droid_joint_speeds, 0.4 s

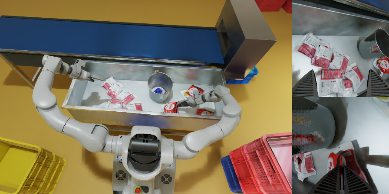R joints 49 -64 -129 -68 125 -63 27, 491 -254 89, 10 68 -73, -13 -72 -68, 6. L joints -100 67 155 -72 -91 64 -53, 525 400 321, 32 -52 -79, -22 -85 47, 119. Camera -193 -10 1285, 53 3 -85, 8 -100 1

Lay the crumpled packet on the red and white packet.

[-0.08, 0.04, 0.00, 0.07, -0.07, 0.05, 0.11, 0.98, 0.00, 0.00, 0.00, 0.00, 0.00, 0.00, 0.00, 0.00]
